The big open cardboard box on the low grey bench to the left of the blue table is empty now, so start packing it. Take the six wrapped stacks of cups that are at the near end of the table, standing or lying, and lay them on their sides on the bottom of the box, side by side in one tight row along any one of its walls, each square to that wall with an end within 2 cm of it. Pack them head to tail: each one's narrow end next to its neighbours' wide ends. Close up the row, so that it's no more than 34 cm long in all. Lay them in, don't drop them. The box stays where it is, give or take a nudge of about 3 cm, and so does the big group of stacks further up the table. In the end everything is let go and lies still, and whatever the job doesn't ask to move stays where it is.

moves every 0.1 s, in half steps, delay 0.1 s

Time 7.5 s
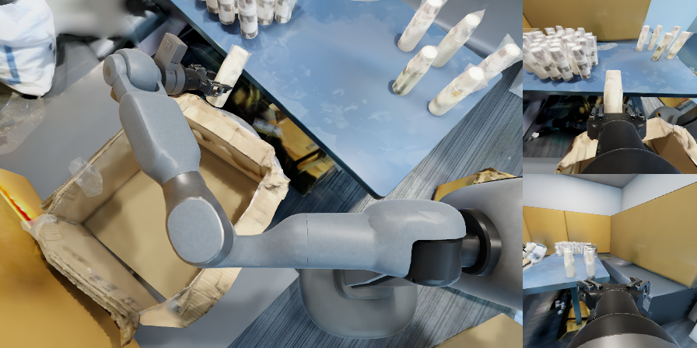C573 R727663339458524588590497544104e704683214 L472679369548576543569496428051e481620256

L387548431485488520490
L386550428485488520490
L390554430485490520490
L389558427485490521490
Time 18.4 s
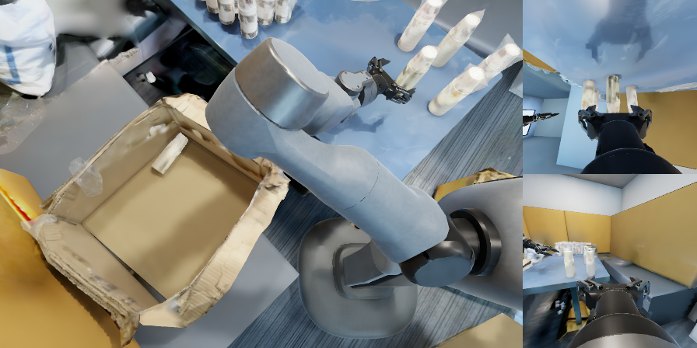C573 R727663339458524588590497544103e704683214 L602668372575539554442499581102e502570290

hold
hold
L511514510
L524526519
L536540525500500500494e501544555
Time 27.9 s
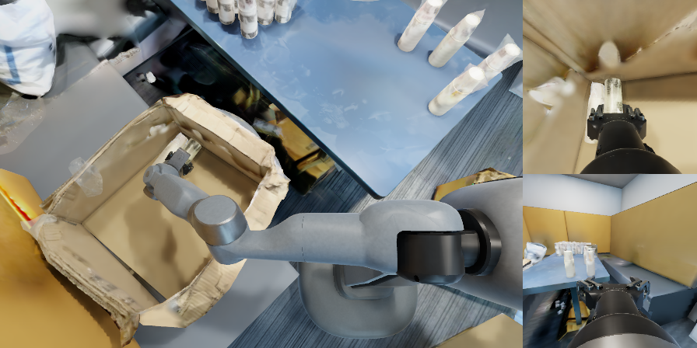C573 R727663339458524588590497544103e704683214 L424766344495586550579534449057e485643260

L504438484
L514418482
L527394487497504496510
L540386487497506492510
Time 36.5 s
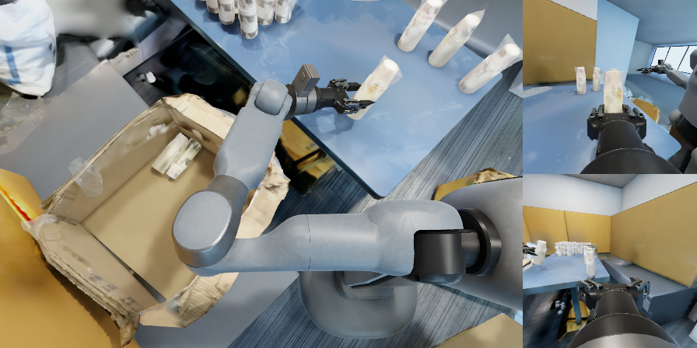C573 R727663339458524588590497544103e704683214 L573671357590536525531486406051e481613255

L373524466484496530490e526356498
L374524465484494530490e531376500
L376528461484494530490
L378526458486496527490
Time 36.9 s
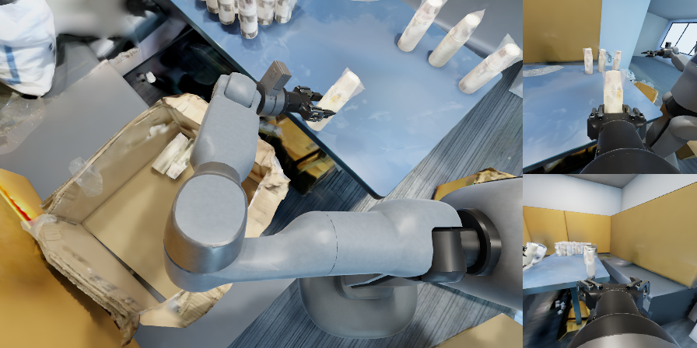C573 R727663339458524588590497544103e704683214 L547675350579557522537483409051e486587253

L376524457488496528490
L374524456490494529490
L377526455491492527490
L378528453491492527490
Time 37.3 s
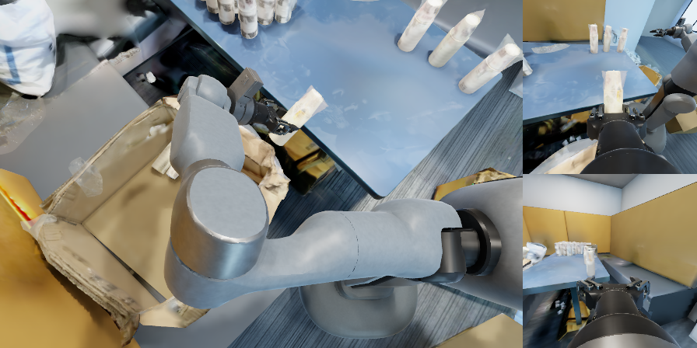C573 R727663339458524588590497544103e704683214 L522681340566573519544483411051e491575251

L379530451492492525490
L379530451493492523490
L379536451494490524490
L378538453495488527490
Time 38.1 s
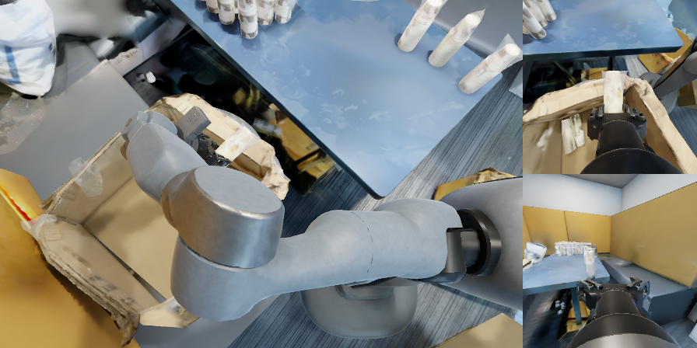C573 R727663339458524588590497544103e704683214 L472697320533592519560495421051e494570251

L393570468497482523490
L397578474499480524490
L410590487500478522490
L418598498499476524490
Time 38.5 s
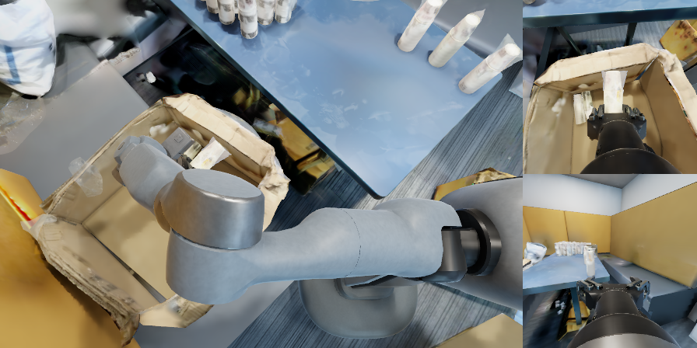C573 R727663339458524588590497544103e704683214 L450712315513597522571506430051e491576253

L434606515501478525490
L444608525501480525490
L460608534498482526490
L468606540497482528490
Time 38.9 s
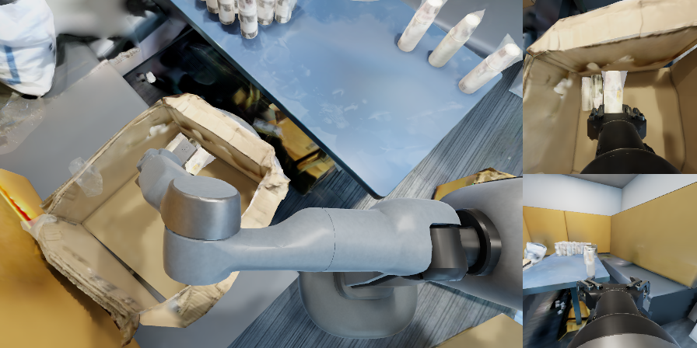C573 R727663339458524588590497544103e704683214 L436734318491597522579520442051e484592256

L482594545498486521490
L488588541498490517490
L485572537499494515490
L493564535500496509490
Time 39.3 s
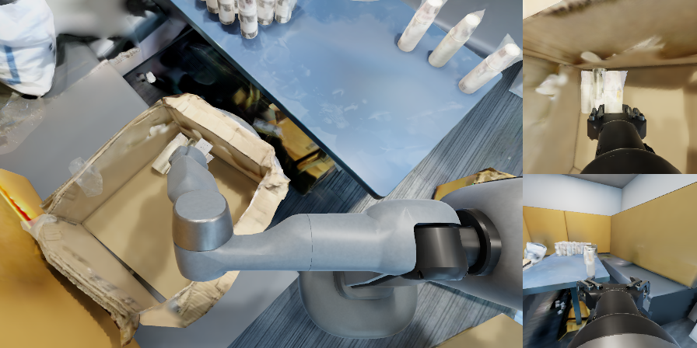C573 R727663339458524588590497544103e704683214 L433754325474595517580531448051e481616255

L492550529499496506490
L494542521
L489524517
L484514510
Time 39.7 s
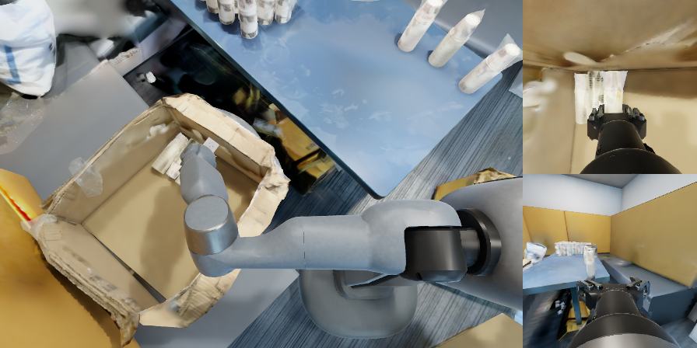C573 R727663339458524588590497544103e704683214 L432765330471594516579533449051e482632256

L487504507
L496502503
hold
hold
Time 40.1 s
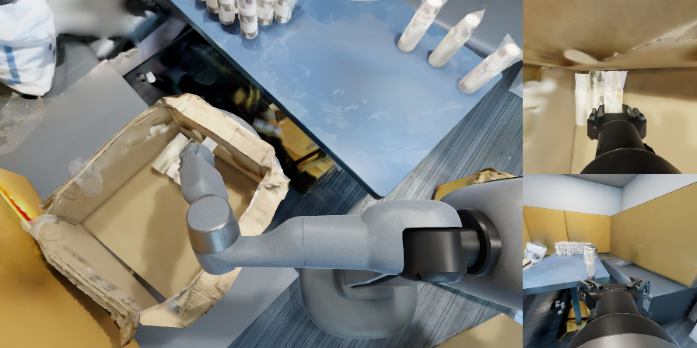C573 R727663339458524588590497544103e704683214 L431766331470594516579534449051e483635256

hold
L497500501500500500514
L499500502500500500506
L500498500
hold
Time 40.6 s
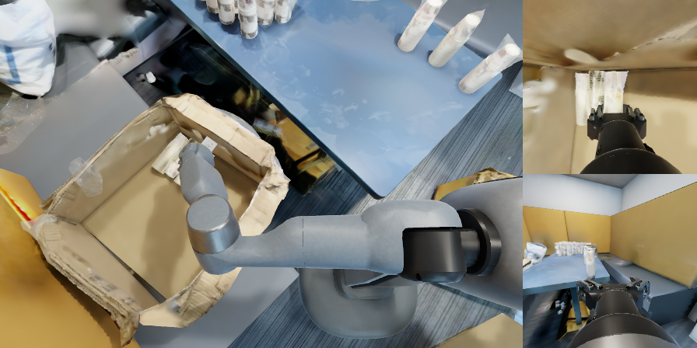C573 R727663339458524588590497544103e704683214 L431766331470594516579534449057e483635256

hold
hold
L502480496
L506462492
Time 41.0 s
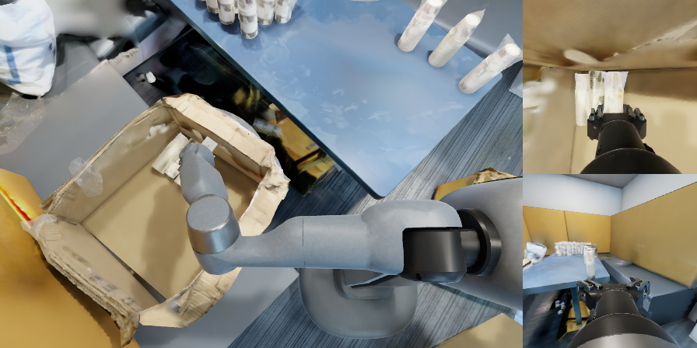C573 R727663339458524588590497544103e704683214 L431766331470594516579534449057e483633256

L509434487498510504500
L517420480495520504500
L523402478493530510511
L532394478493538514511
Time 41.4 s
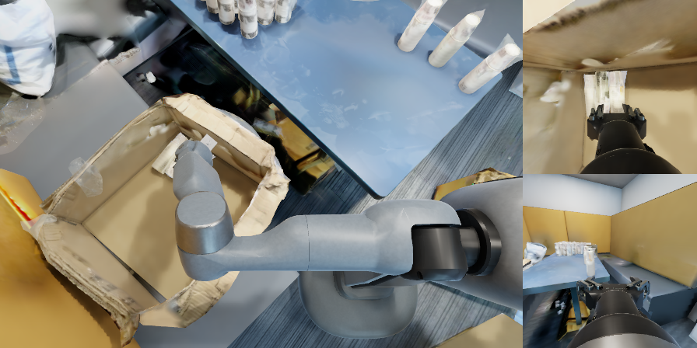C573 R727663339458524588590497544103e704683214 L431750329468593518573536442058e481615255

L542394483493542519517
L550400485492542520511
L566406494498544517516e544372523
L569406502503544517512e553378518
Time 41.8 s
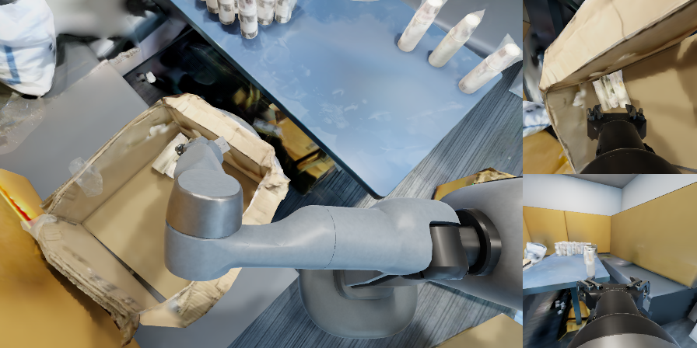C573 R727663339458524588590497544103e704683214 L437726328460588526547544423076e486586257

L578414506503544515517
L587420515507544513512
L590426526511542514515
L594434532511540514510
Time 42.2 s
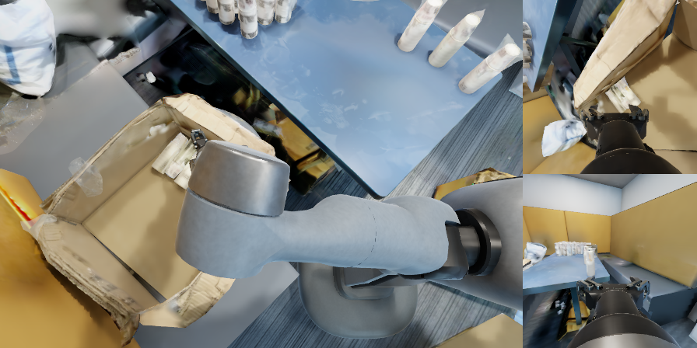C573 R727663339458524588590497544103e704683214 L451706332460581544513552416095e497565259

L600442538509540514507
L600444542509540518500
L603450548509540518500
L607454550505540516500
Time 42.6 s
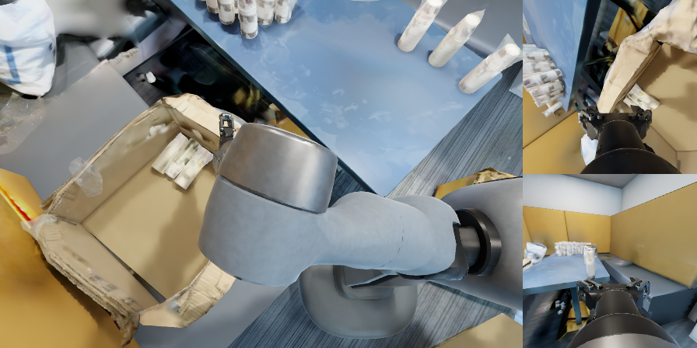C573 R727663339458524588590497544103e704683214 L471693341465571561481558421102e505556259

L607458550504538518500
L608460553504538518500
L609464554503540515500
L606464557504540518500
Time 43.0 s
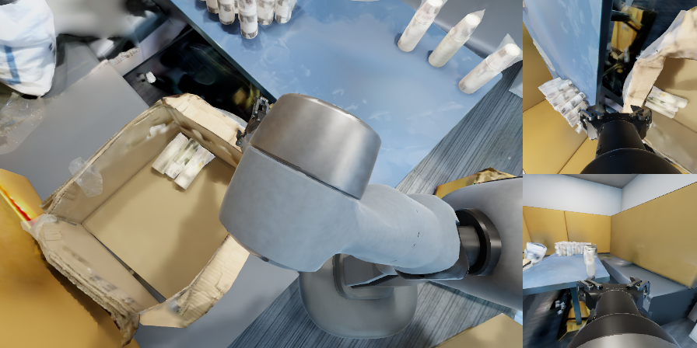C573 R727663339458524588590497544103e704683214 L493683353475565572452556433102e510551263

L605468554504540518500
L608472553503540517500
L604474556503540517500
L606474557503542515500
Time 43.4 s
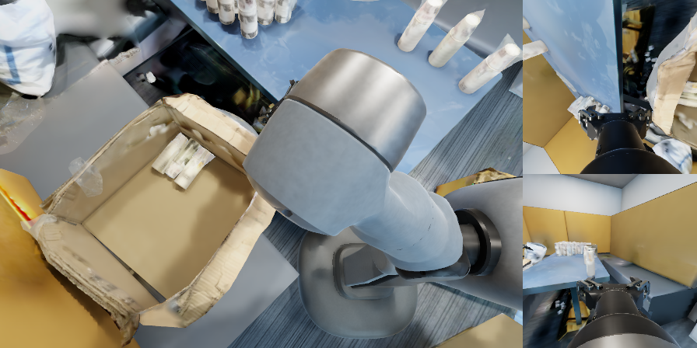C573 R727663339458524588590497544103e704683214 L515676365490560580427550453102e515548269

L602476555503542515500
L600476556503542515500e511498526
L601478557506544514500e503504524
L600476558507544513500
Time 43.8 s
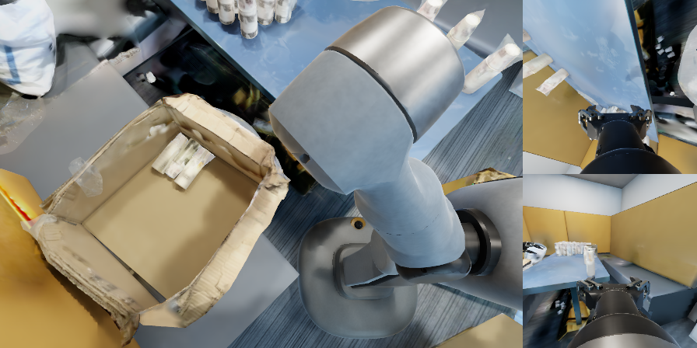C573 R727663339458524588590497544103e704683214 L538671377510557581411542481102e519546276

L598480555508544511500
L599478557512546511500e501514541
L596484554513544509500e492524546
L595482556516544508500
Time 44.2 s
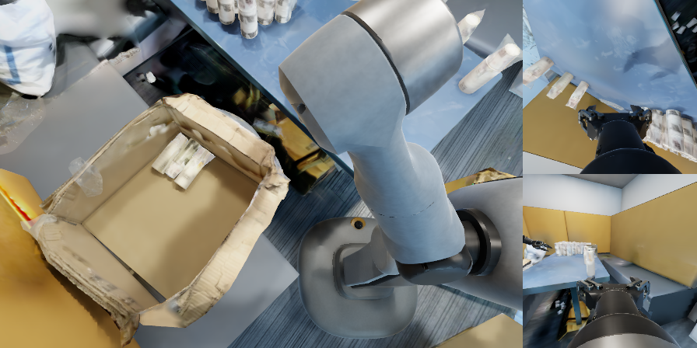C573 R727663339458524588590497544103e704683214 L560666387532553578407534515102e521548285

L594486553519546507500
L593488555522544509500e495538563
L593492555524542510500e497542563
L595490556526540511500
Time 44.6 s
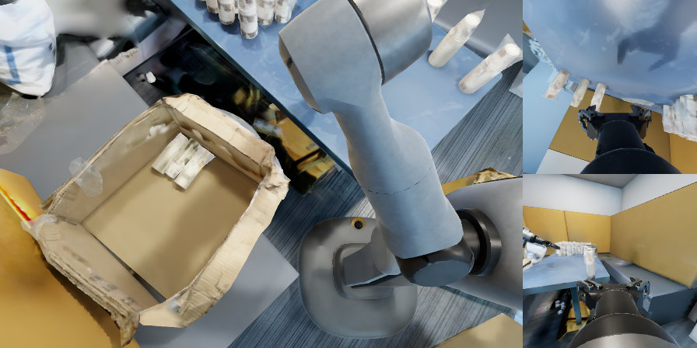C573 R727663339458524588590497544103e704683214 L582663397555545570417524550102e522554297

L596498554524534515500
L599502553523528516500e532532564
L585512548519518516500e522534554
L571514545514510512500
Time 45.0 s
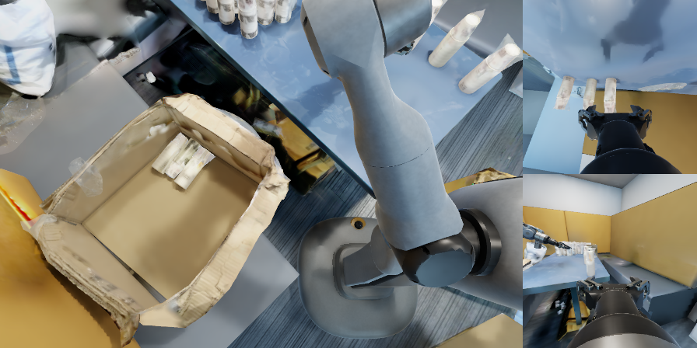C573 R727663339458524588590497544103e704683214 L602663407566540563429505571102e527560310

L555520533506506505500
L537522528e504534531
L513516518e490526515
L503504508
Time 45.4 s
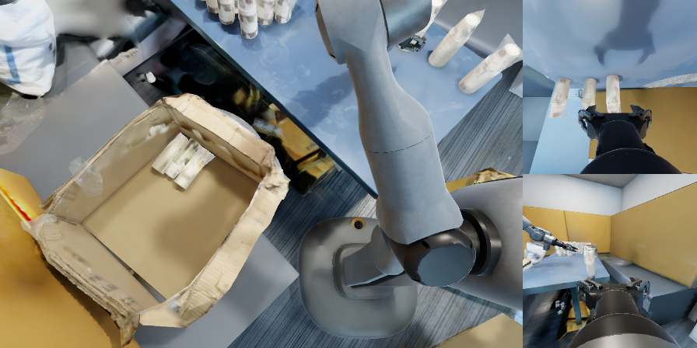C573 R727663339458524588590497544103e704683214 L612667413567540562432500574102e532565318

L496500503
hold
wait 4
L511514510
L521526520
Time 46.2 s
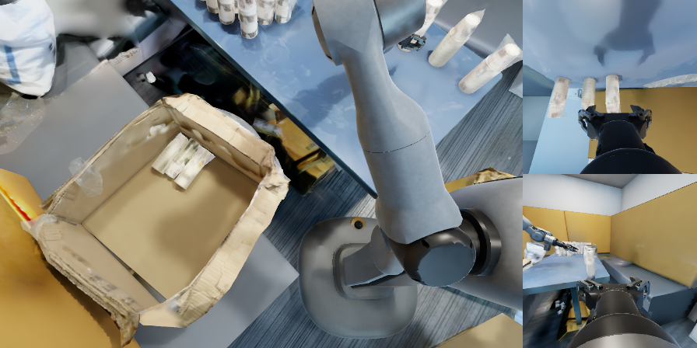C573 R727663339458524588590497544103e704683214 L612667414567540563432500573102e531567318

L534540526502500501494
L537546533502500501494e507556539
L539542534500502500483e500558536
L533526537501500498486
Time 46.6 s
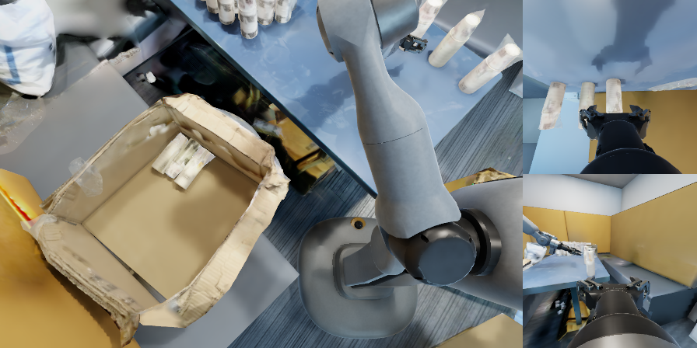C573 R727663339458524588590497544103e704683214 L619676419567540562432499574096e534575326

L528516532500500500484
L527512523500500500491
L513504514500500500460e492522507
L504502505500500500462e482518500
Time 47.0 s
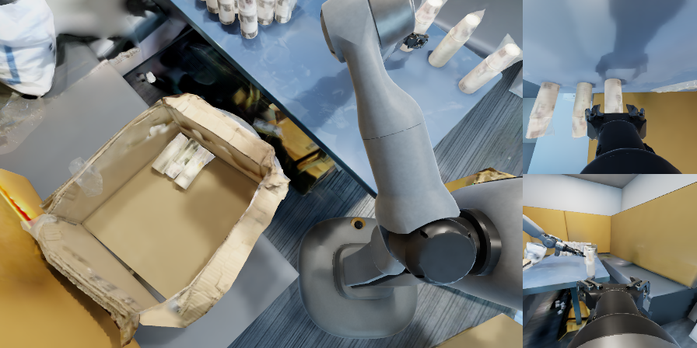C573 R727663339458524588590497544103e704683214 L625680424567540562433499574075e537580330

L498496504501498498473
L502500501500500500491
L503500499500500500493
L503500499500500500493
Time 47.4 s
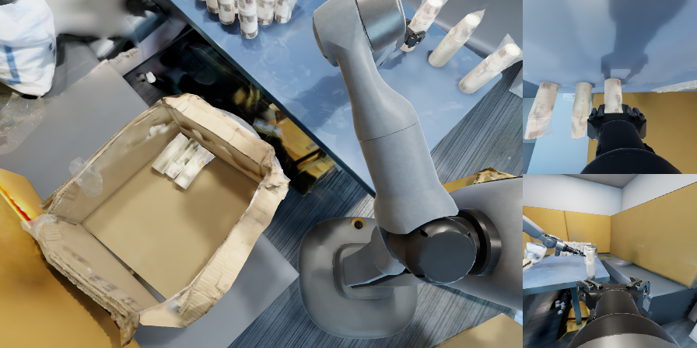C573 R727663339458524588590497544103e704683214 L625680425567540563432499573050e534582330

L499486497500500500460e481502493
L496472495500500500460e474494485
L491452495501500498460
L492442494
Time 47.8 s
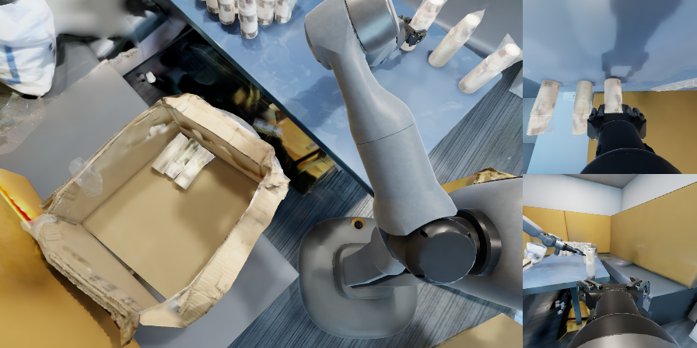C573 R727663339458524588590497544103e704683214 L624677424567541562432499573050e531581328

L493442492
L493448492
L496470494
L499488497
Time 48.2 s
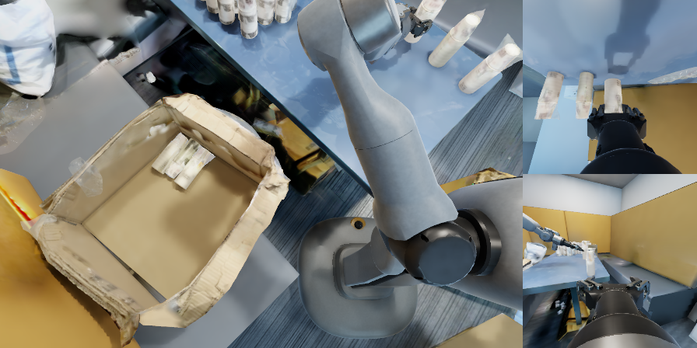C573 R727663339458524588590497544103e704683214 L622667423567540562432499574049e528576323

hold
hold
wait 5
L488488494
L472478488
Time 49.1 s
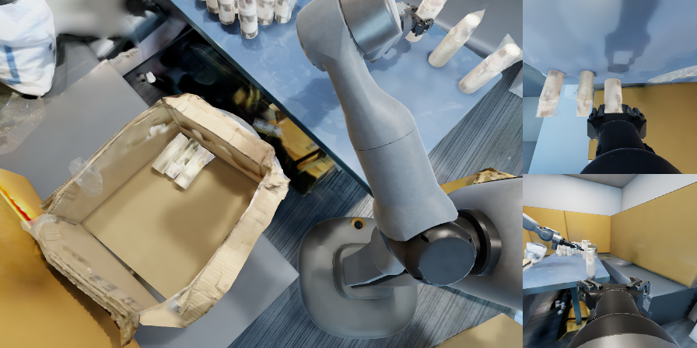C573 R727663339458524588590497544103e704683214 L622665422567540562432499574049e527575322

L445478476497496501490
L424484463494494504490
L406492452484488501490
L395496446478484495490
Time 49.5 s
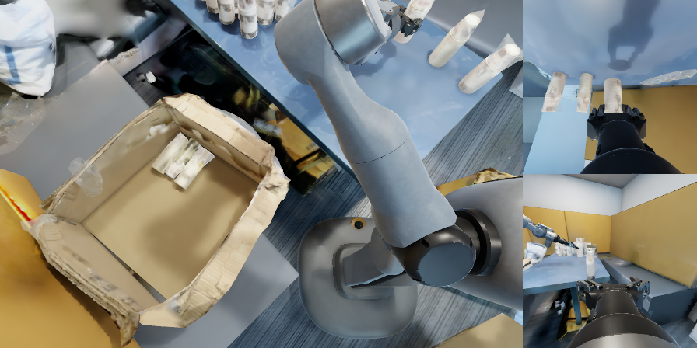C573 R727663339458524588590497544103e704683214 L609662417564543563429502571049e519570312

L391500444472478493490
L393502445468472493490
L402500445467472490490
L403502448468470488490e442514412
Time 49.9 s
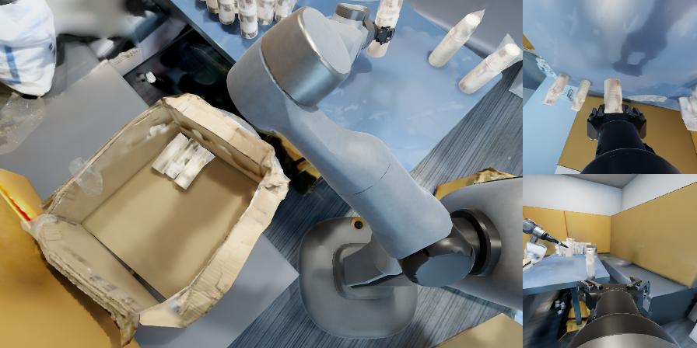C573 R727663339458524588590497544103e704683214 L586662406556554563419520555049e506568295

L402506450468468488490e444522413
L405504449468466488490
L403504448468466488490
L404506446470466489490
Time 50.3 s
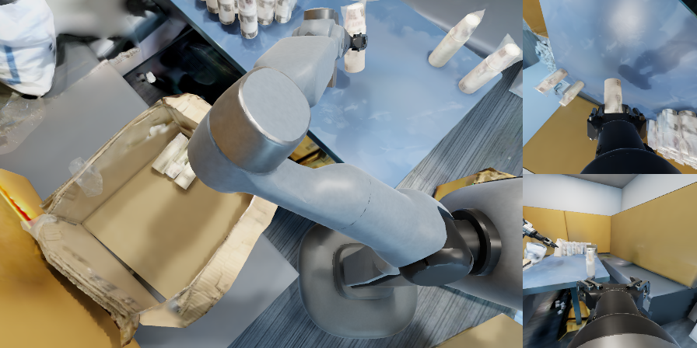C573 R727663339458524588590497544103e704683214 L565664395546565560411538526049e497571277

L401508447471466490490
L402508445471466490490e482514426
L399508443471464490490e493502431
L399508443473462491490
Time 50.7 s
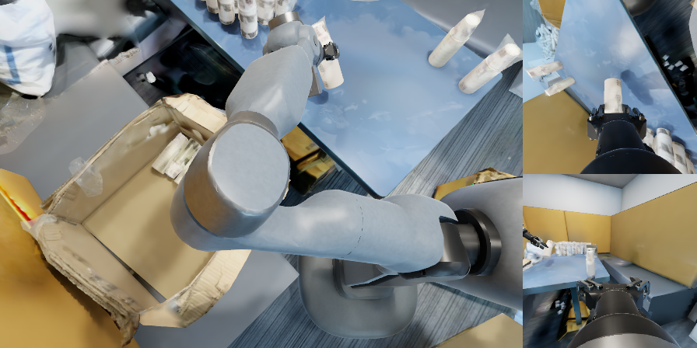C573 R727663339458524588590497544103e704683214 L545666383537575554413548493049e493572262

L395510442474462493490
L394512439476464494490
L393514436477462493490
L394514434479462494490
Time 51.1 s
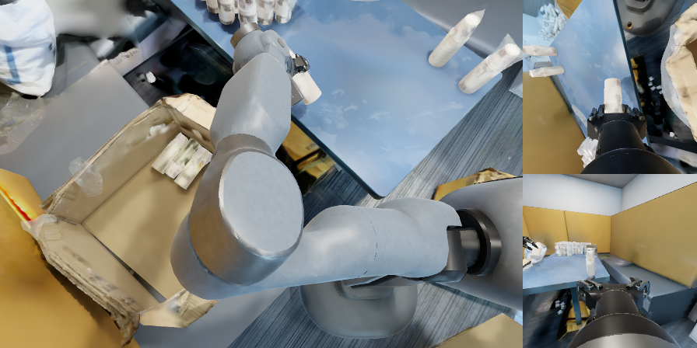C573 R727663339458524588590497544103e704683214 L524669370529583548423550461049e497566253

L392518434478462495490
L393520432478462495490
L392522431480460494490
L393522429482460495490
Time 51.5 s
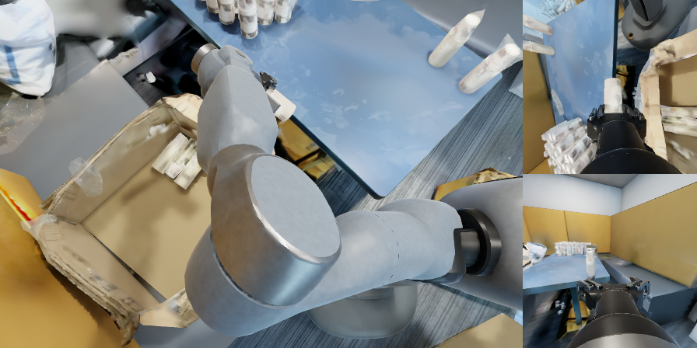C573 R727663339458524588590497544103e704683214 L504673356522588541441546434049e502559249

L393528427484460496490
L395530428486460497490e500502487
L398538427487460495490e490514484
L401540434492460494490
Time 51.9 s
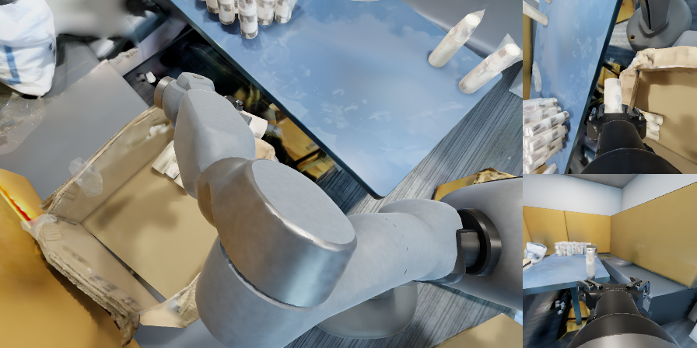C573 R727663339458524588590497544103e704683214 L483680341515592536465539415049e504557247

L401548434494458495490
L402554436494458495490
L410566443497456492490e469540491
L414574445502456492490e464550486
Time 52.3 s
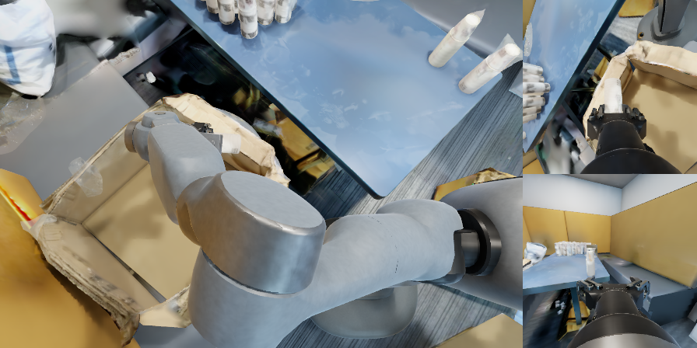C573 R727663339458524588590497544103e704683214 L464690329509593536495537407049e501562247

L428586456505456491490
L435592469505454491490
L453604483506456488490
L460608491506456488490
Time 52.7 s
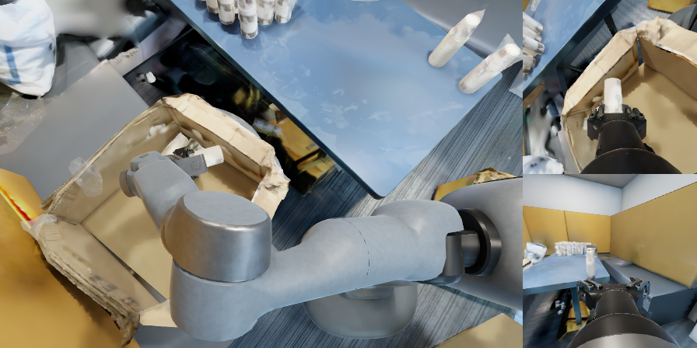C573 R727663339458524588590497544103e704683214 L450709321503591542528539413049e493574247

L471612499507456486490
L478610507509456487490
L488610514507460486490
L495608518507462486490
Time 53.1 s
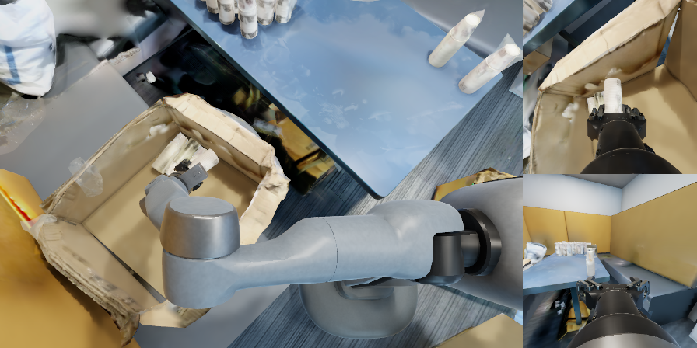C573 R727663339458524588590497544103e704683214 L445733322499588548559539430049e485591250

L496598521505470489490
L500592518503476490490
L496576521503482495490
L499570515500488496490
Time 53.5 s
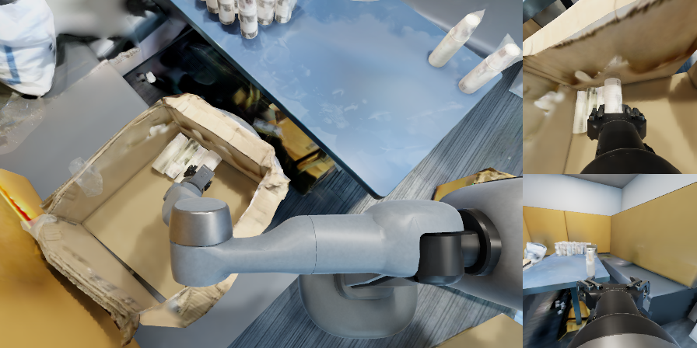C573 R727663339458524588590497544103e704683214 L447753327496586551576536445049e481609253

L495554513501494498490
L494544512
L487526511
L486516511
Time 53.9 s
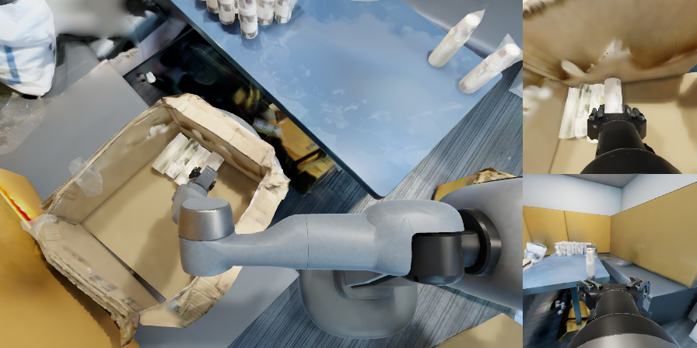C573 R727663339458524588590497544103e704683214 L447765329496586551579534449049e481621256

L486506506
L494504499
L500504496
L500504496
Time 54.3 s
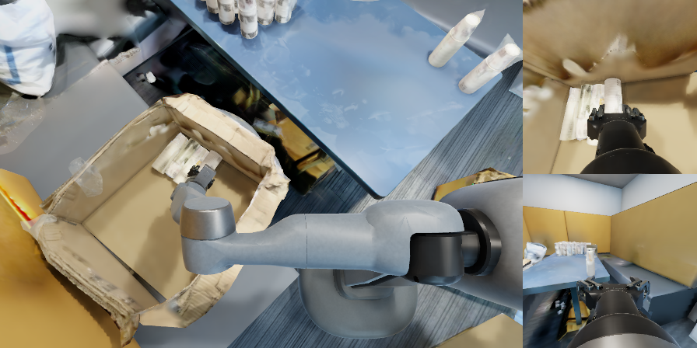C573 R727663339458524588590497544103e704683214 L445765331495585552579535449050e481623256

L500504496
L500504496
L500504496
L500504496
L500504496497498501514
L500504496497498501507
L500504496498500499505
